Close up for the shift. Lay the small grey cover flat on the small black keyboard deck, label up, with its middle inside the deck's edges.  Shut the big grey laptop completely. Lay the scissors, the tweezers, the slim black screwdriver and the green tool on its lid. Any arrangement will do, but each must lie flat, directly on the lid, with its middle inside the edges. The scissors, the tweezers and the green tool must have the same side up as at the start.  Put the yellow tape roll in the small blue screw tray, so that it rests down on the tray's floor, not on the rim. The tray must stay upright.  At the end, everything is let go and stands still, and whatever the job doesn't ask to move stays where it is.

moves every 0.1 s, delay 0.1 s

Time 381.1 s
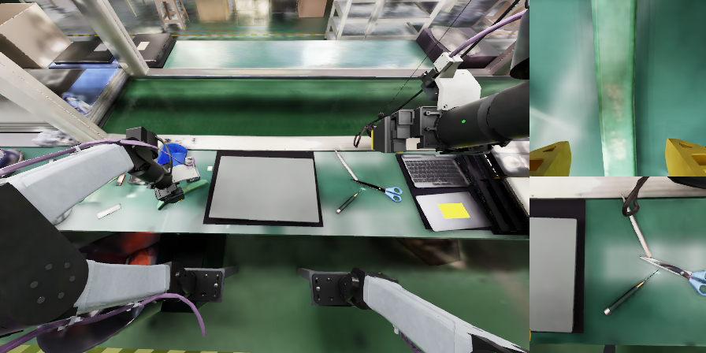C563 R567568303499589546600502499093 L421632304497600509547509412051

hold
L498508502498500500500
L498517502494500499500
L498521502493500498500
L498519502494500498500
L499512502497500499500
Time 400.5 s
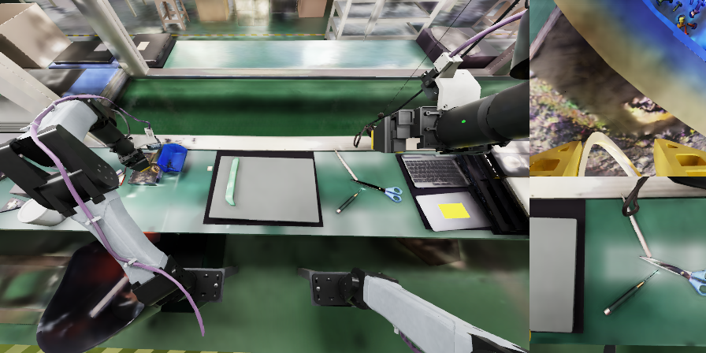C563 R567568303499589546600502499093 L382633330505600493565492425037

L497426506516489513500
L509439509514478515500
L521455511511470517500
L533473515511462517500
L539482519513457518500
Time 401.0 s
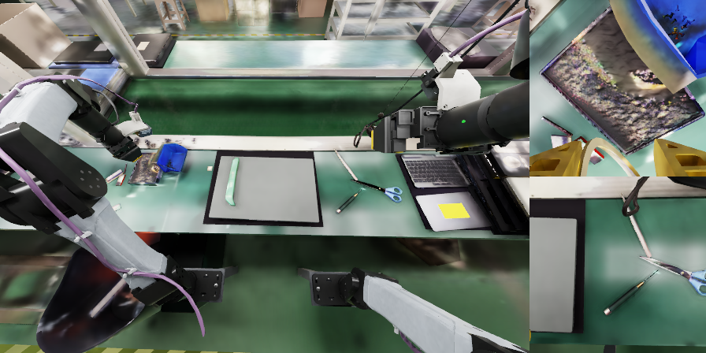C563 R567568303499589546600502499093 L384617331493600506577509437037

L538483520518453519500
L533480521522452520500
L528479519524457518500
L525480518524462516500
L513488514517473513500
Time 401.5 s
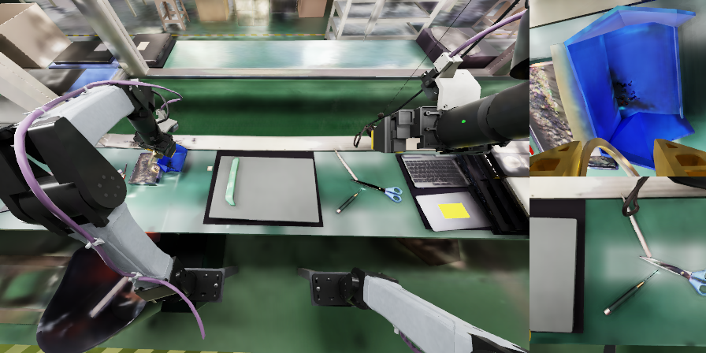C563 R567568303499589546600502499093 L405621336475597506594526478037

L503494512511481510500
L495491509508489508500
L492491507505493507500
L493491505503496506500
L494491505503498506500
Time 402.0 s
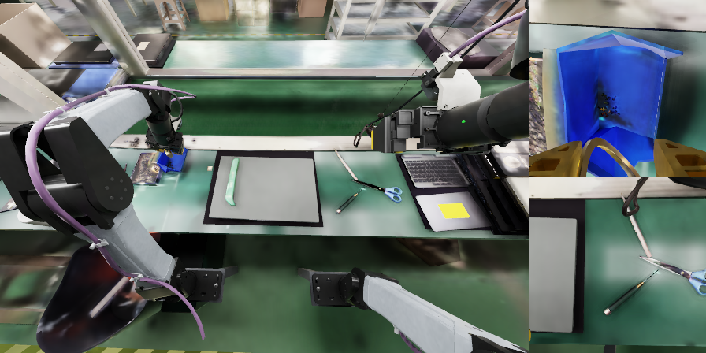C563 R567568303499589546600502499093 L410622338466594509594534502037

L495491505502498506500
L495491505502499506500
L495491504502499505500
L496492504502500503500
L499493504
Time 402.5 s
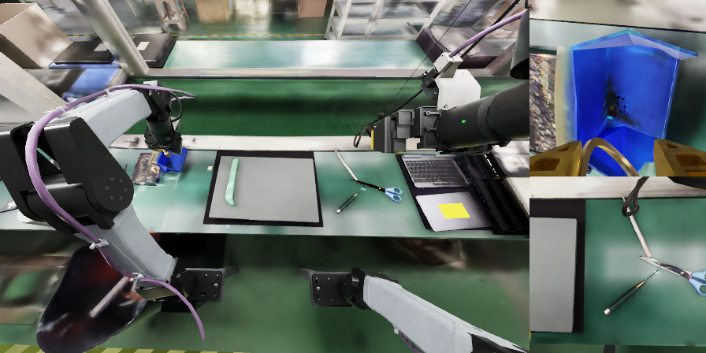C563 R567568303499589546600502499093 L408622338462592509593537504037

L500494505
L501495504
L501496503
L501498502
L501498501
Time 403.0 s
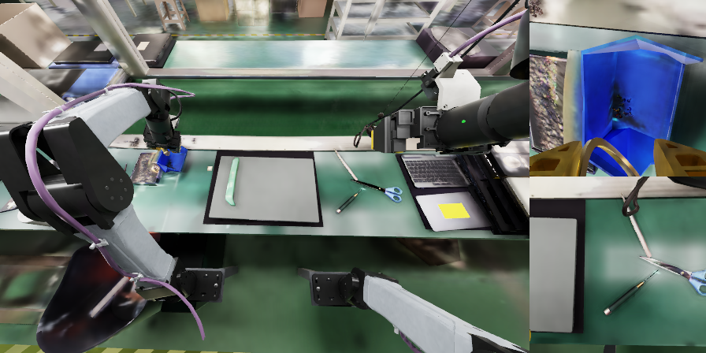C563 R567568303499589546600502499093 L408621339461592510592539505037

L501498501
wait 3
L503507501498502499500
L504514502496503499500
L503523502494503499500
L502533501492502499500
L501538499490502498500
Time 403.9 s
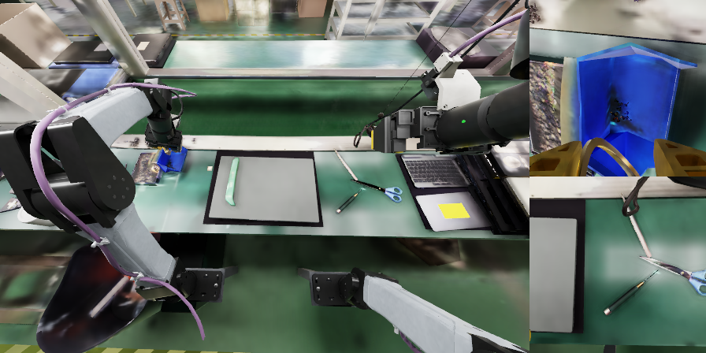C563 R567568303499589546600502499093 L409622340461592509592539503037

L501537498490501498500
L501529499492501498500
L501524498494501499500
L501519497495501499500
L501517497495501499500
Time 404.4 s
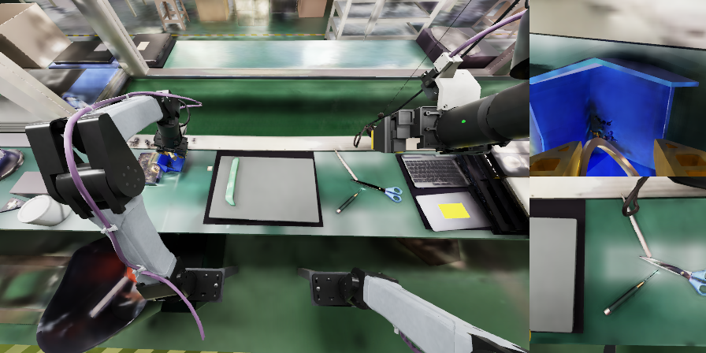C563 R567568303499589546600502499093 L409631340462593503593538500037

L501516496495501499500
L501514496495501499500
L501512496496501499514
L501511496496501499508
L501511496496501499500
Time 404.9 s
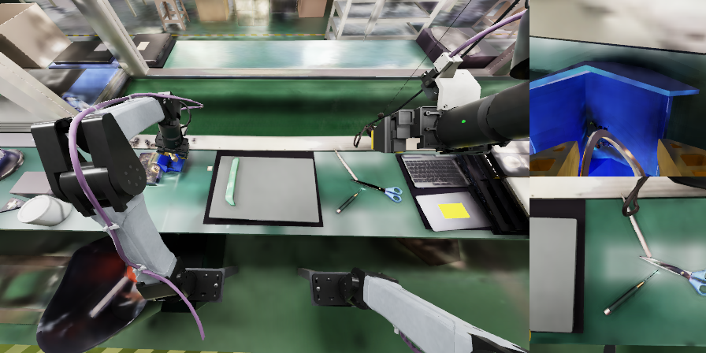C563 R567568303499589546600502499093 L409633341462593502593538500044

L501511496496501499500
L501510497497501499500
L501506498
L501503498
L501502499
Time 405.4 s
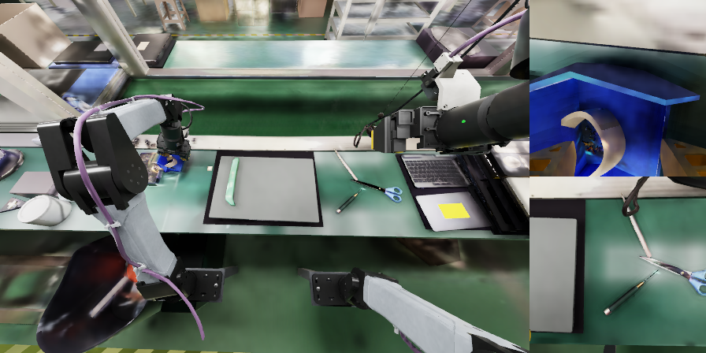C563 R567568303499589546600502499093 L409635340462593500593538498045

L501502498
L501502498
L501502498
L501502498
L501502498
L501502498
L501502498
L501502498
L500502498
L500502498
L500501498
L500501498
L500484498503500500500
L500467498507500501500
L501446496512500501500
L500426497517499502500
L502417481519499503500
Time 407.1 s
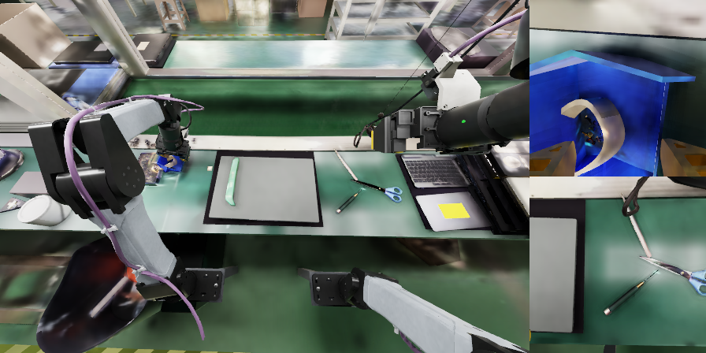C563 R567568303499589546600502499093 L409632339463593503593537499045

L504419461517499503500
L505438451512499502505
L504452458510499502505
L502469475506499501500
L500481487504499501500
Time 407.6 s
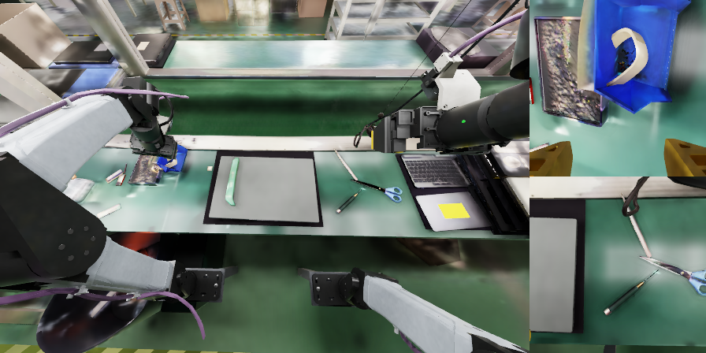C563 R567568303499589546600502499093 L411610325461590518592539505049

L499486495503499501500
L499486497503499501500
L499485498504499501500
L499484499504499501500
L499484499504499501500
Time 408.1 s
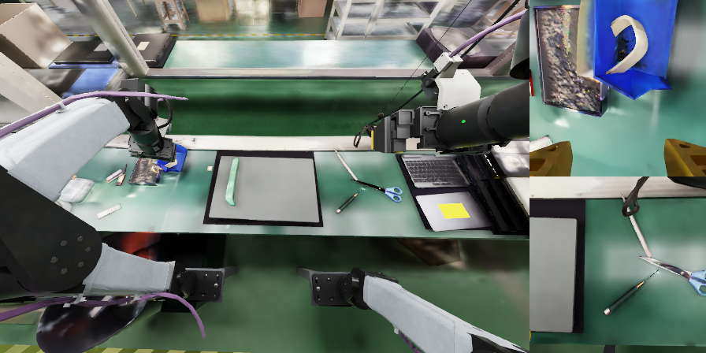C563 R567568303499589546600502499093 L412609323461591517592539505049

L499487499504499501500
L499491500
L499495501
L499499501
L498499501
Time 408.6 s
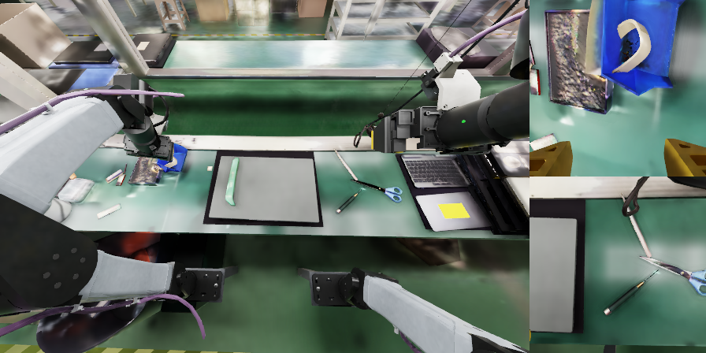C563 R567568303499589546600502499093 L412606323461590520592539506049

L499499502
L499499502
L499499502
L498499502
L499499502
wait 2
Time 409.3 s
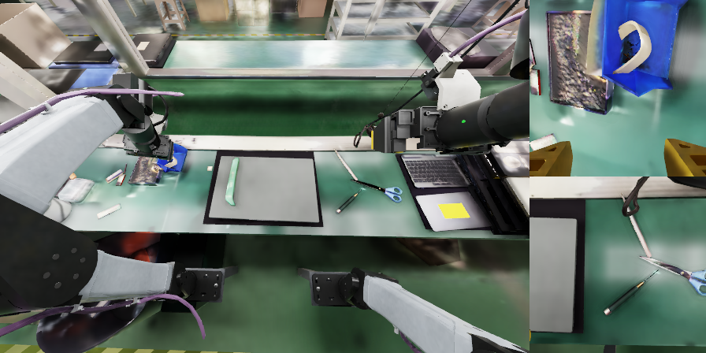C563 R567568303499589546600502499093 L412605323461590521592539507049

hold
hold
R502512502503511504472
R505524505506523508472
R505547499506534513460
R506557497508541515474
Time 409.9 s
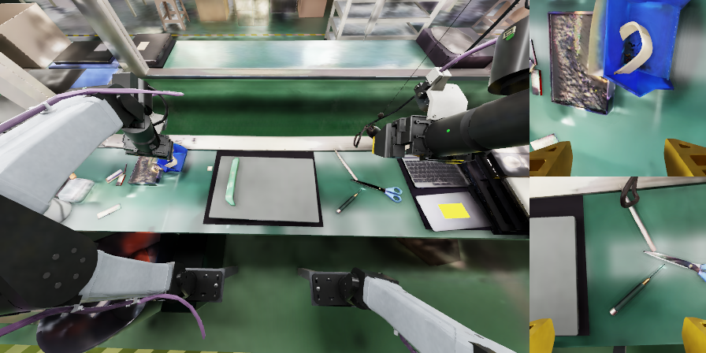C563 R567573303499589545600505493066 L411605323460589521592539507049

R506565495508544514486
R507568497508545514500
R507569499504541511500
R507571498499536510500
R507567500490528507500
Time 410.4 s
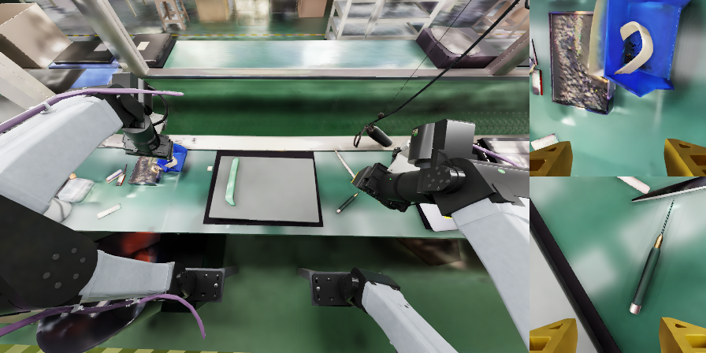C563 R567608294503592539580521443041 L411605323460589521592539507049

R507567500483520505500
R507556502481513503500
R506546499482508502500
R505525499490505499500
R505511500495503498500
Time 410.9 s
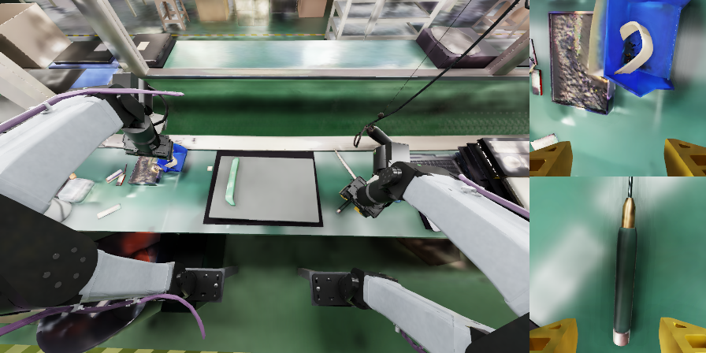C563 R567632292500599515565511425041 L411605323460589520592539507049

R505500501499503497500
R504500500499502497500
R504500500499502497500
R504500499499502497500
R503500499
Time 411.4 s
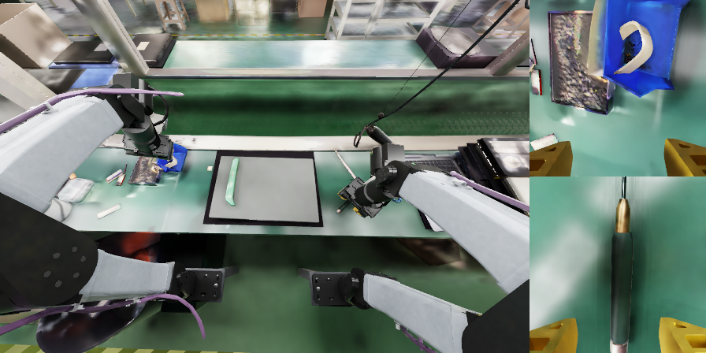C563 R568633293500599513564510424041 L411605323460589520592539507049

R502500500
hold
hold
hold
hold
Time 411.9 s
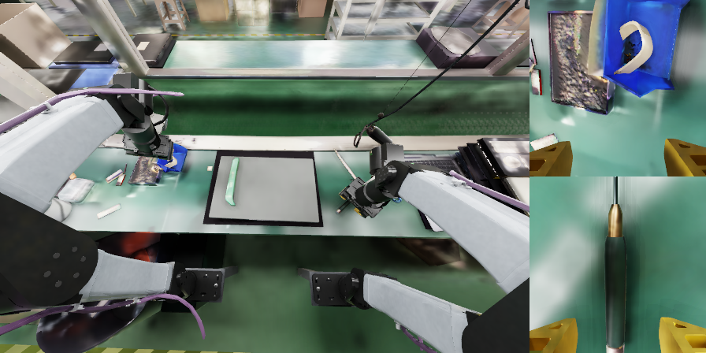C563 R569634292503599513563508423041 L411605323460589520592539507049

hold
R499508502496500502500
R498517504491501503500
R498521503490501503500
R498518502491501503500
R499511501495501502500
R499507502497501501500
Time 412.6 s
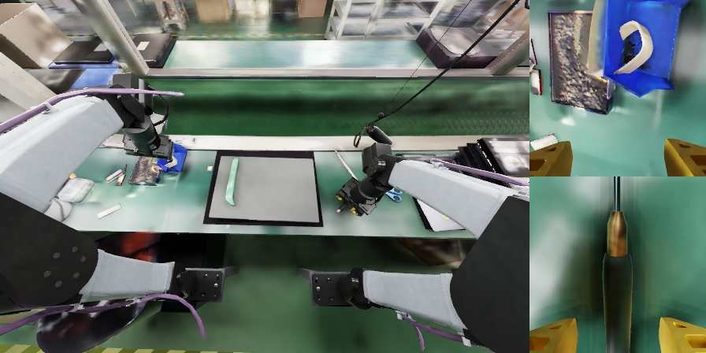C563 R568640293501600502563501422041 L411605323460589520592539507049

R499505500
R499503499
R499502498
R499502498
R499502498499500501460
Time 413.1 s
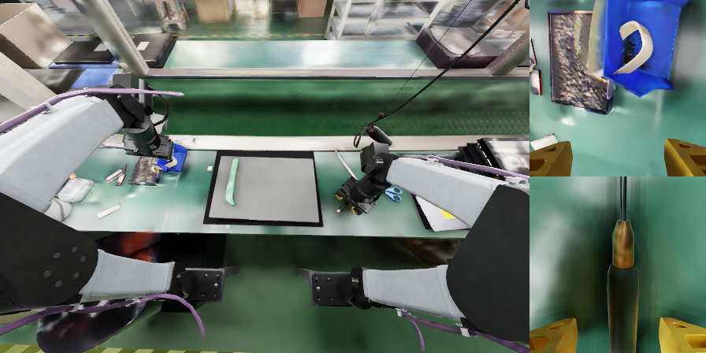C563 R568641294500600501562500422041 L411605323460589520592539507049

R499502498499500501460
R499503498499500501482
R497502499499500502488
R497502500500500502488
R498502500500500502488
R498502500
R498502500
R498502499
R498502499
R498502499
R498502499
R498502498
R498502498
R498502498
R498502498
R498502498
R498502498
R498502498
R498486498507500500490
R498470497514500498490
R483449499524492497490
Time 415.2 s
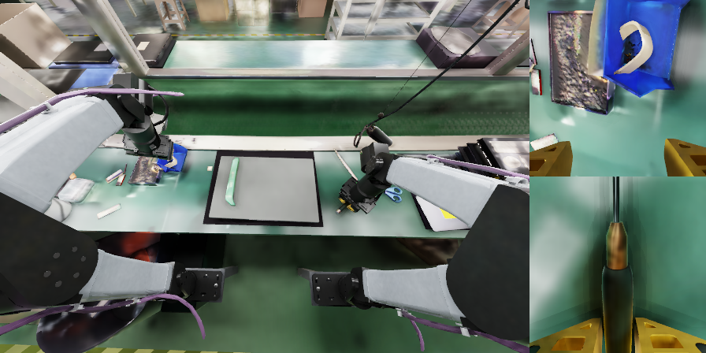C563 R569641294501600499562499422013 L411605323460589520592539507049

R469432502530484496490
R444442506522471498490
R429461505509464499490
R420483504496460498490
R420487509492461497490
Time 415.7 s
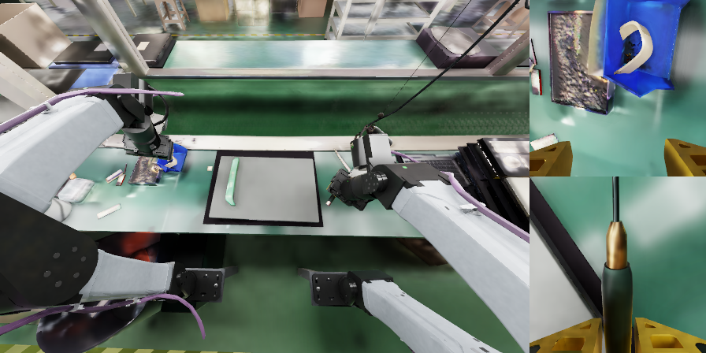C563 R550621298498595530583518447013 L411605323460589520592539507049

R421495513491464495490
R423503513489466494490
R440514508488474493490
R456521504488481493490
R479522498489489493490
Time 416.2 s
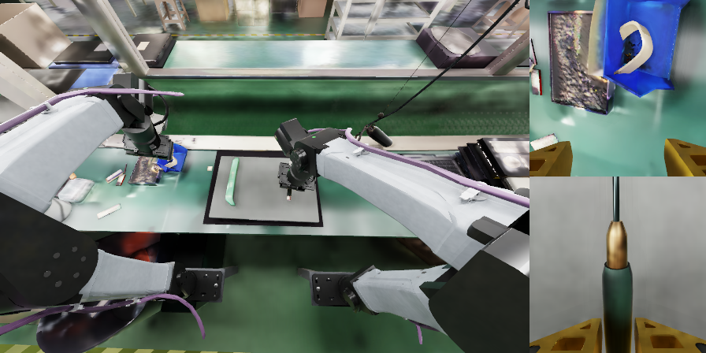C563 R516625305493599515599509487013 L411605323460589520592539507049

R492519496490493494490
R499513495492495495490
R502508495494497496490
R502503496495497497490
R502501495496497497490
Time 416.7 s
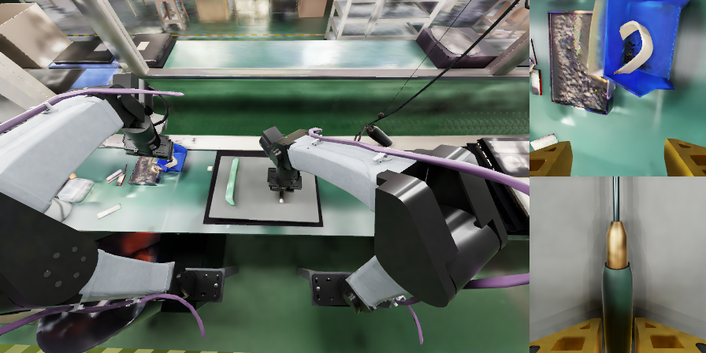C563 R512634306499600504600502492014 L411605323460589520592539507049

R502500495496497498490
R502499495497497498490
R502499495498497498490
R502499495498497498490
R502499495498498499519
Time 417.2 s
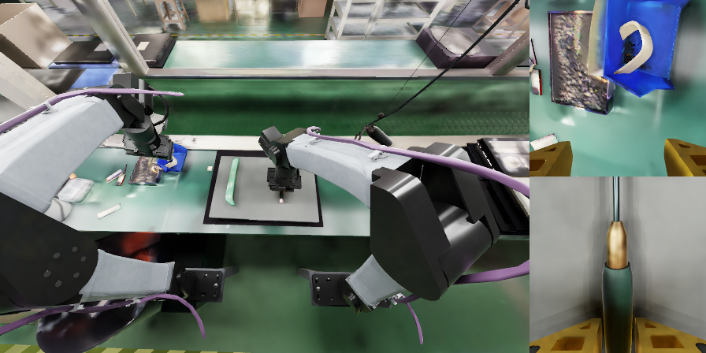C563 R512634306499600503600501493014 L411605323460589520592539507049

R502499495498498499519
R502499495498498499516
R502499495
R503499496
R502499497
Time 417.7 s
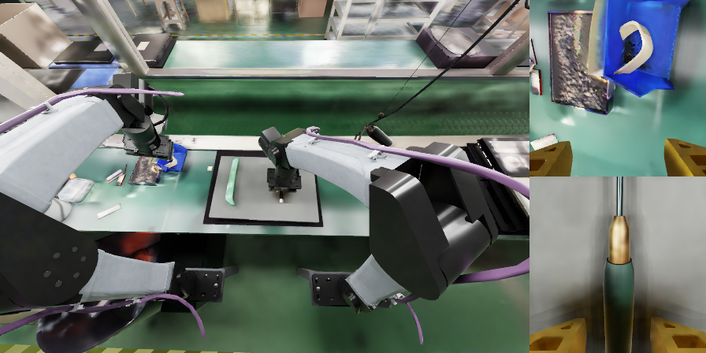C563 R512635305500600502600500494031 L411605323460589520592539507049

R501499498
hold
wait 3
R500482501505501503500
R500465501510502506500
R515452502514512509500
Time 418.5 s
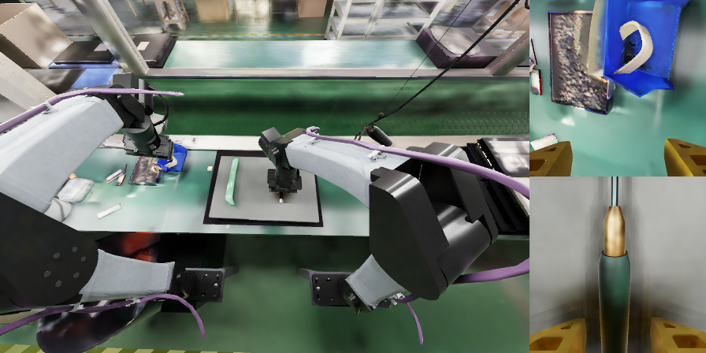C563 R512634304500600501600500495031 L411605323460589520592539507049

R530444502517521511500
R559461501512539509505
R581481503507552508505
R592500502501561507500
R592508502499564506500
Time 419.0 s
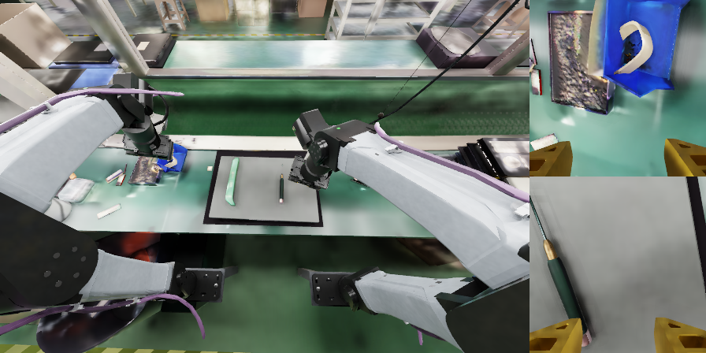C563 R531619306495598518591512460035 L411605323460589520592539507049

R588510505500565506500
R588510506501566506500
R588515506500565506500
R588521506499564506500
R584526509498559505500
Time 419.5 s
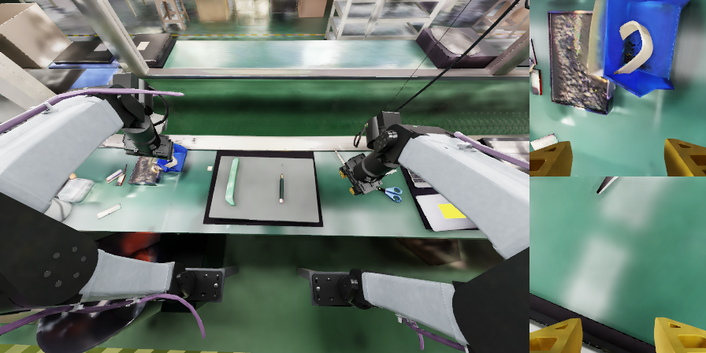C563 R569624304503599511529510405035 L411605323460589520592539507049

R583524516500555503500
R568518518503543501500
R555515515503534500500
R532507511504521499500
R519502510505512499500
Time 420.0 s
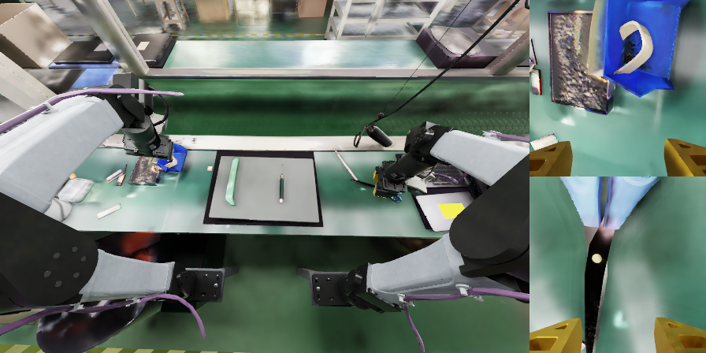C563 R595634306502600503472503404035 L411605323460589520592539507049

R511499509505507498500
R509499508504505498500
R509499508504505498500
R509499507504505498500
R509499507504504499500
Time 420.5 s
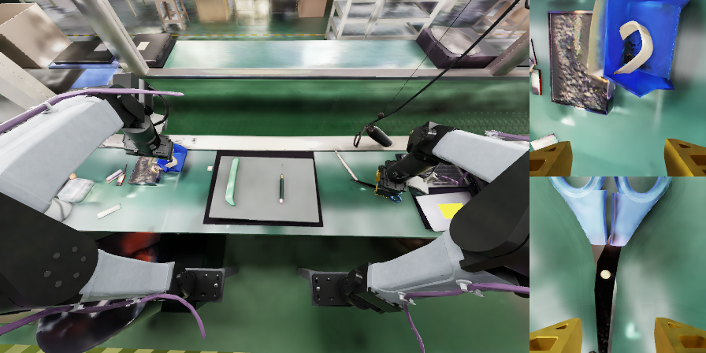C563 R597634307503600504466505406035 L411605323460589520592539507049

R507499505503502499500
R503499503
hold
hold
hold
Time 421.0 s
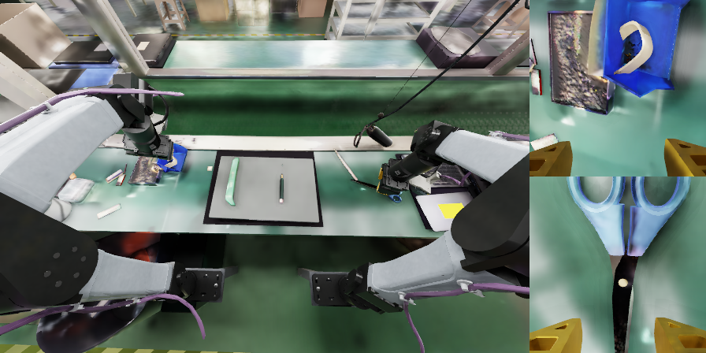C563 R599634308504600507464508407035 L411605323460589520592539507049

hold
R498510499497502502500
R497519499494504503500
R497522500493504504500
R498519500494503503500
R499511500497501502500
R499507500
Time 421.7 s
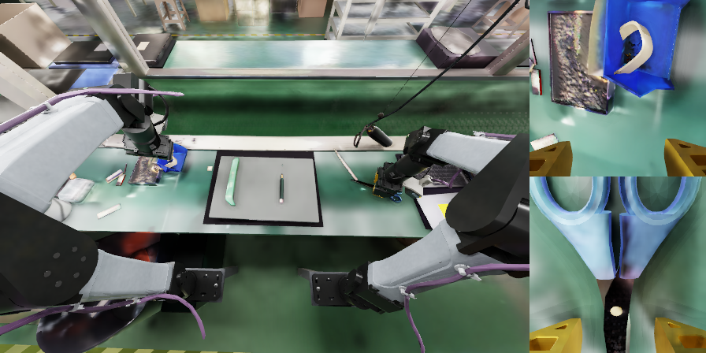C563 R599641308501600500460501408035 L411605323460589520592539507049

R498504500
R498504500
R498504500
R498504500
R498504500
R498504500
R499504500498500501465
R499504499498500501465
R499504499499500500485
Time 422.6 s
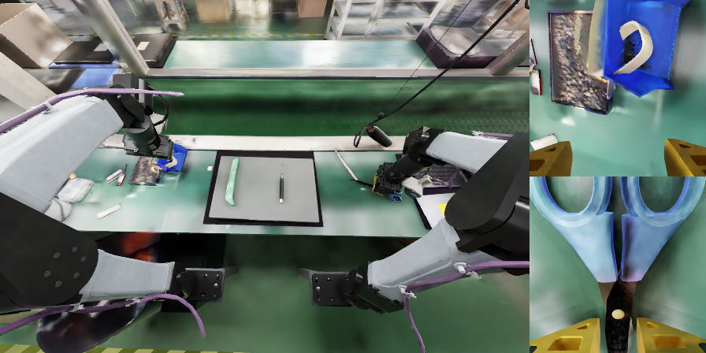C563 R599641308500600500460500408014 L411605323460589520592539507049

R499504499499500500490
R499504499499500500490
R498504498499500501490
R498504499
R498504498
R499504498
R499504498
R499504498
R499504498
R499504498
R499504498
R499504498
R499504498
R499504498
R499504498
R499504498
R498488498503499498490
R498471497507498496490
R480454497511488493490
R462436498515478491490
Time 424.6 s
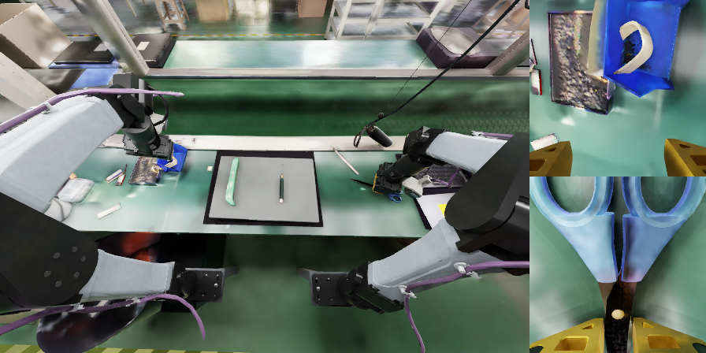C563 R598640308501600501460501408011 L411605323460589520592539507049

R438437502514464492490
R424449503510455494490
R415470496502449496490
R413482489497447496490
R414484487497446496490
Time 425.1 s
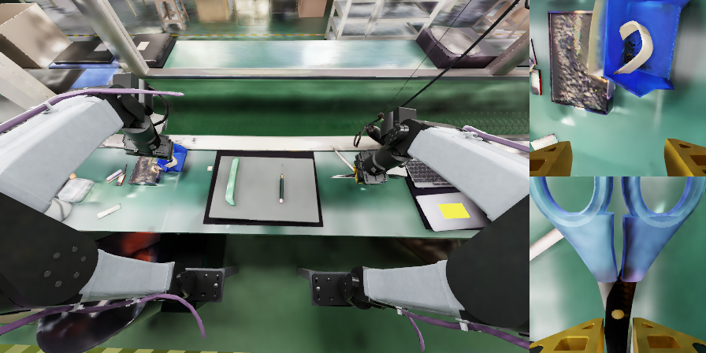C563 R572624312503599517508517402011 L411605323460589520592539507049

R416482488498445496490
R417482489499446496490
R418482492499446496490
R419484497499447497490
R419489499498448496490
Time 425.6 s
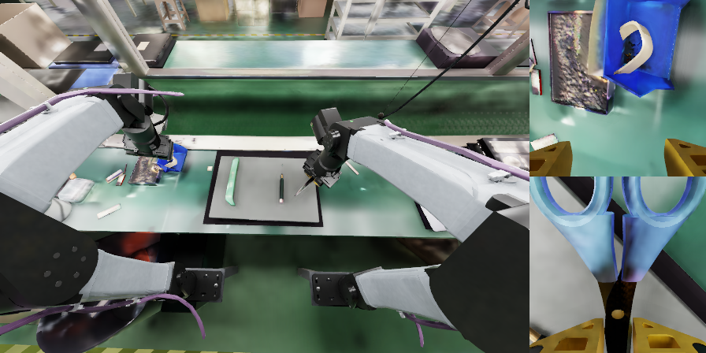C563 R534623311496599513571512431011 L411605323460589520592539507049

R421496497498452496490
R422499496498454496490
R437503497497463496490
R451507498497470496490
R474509497496481496490
